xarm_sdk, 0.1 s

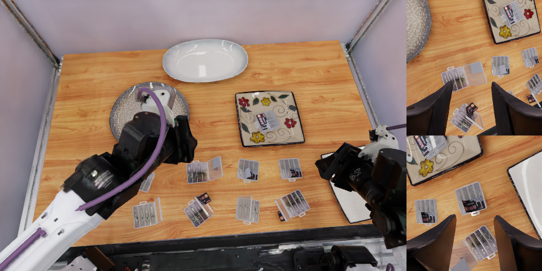R 243 -293 149, 75 3 -66, -24 -92 -32, 49. L 285 80 236, 70 -40 -59, -23 -91 35, 45. Camera 50 43 795, 40 -1 -91, -2 -100 0
right.set_servo_cartesian([243.5, -292.9, 149.1, -154.4, -43.1, -32.6])
right.set_gripper_position(478)
left.set_servo_cartesian([284.6, 80.0, 236.1, 149.1, -46.8, 9.4])
left.set_gripper_position(442)

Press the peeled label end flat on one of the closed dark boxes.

right.set_servo_cartesian([252.8, -287.9, 136.8, -151.7, -42.0, -33.2])
right.set_gripper_position(406)
left.set_servo_cartesian([291.1, 40.5, 237.5, 145.9, -43.3, 11.8])
left.set_gripper_position(322)
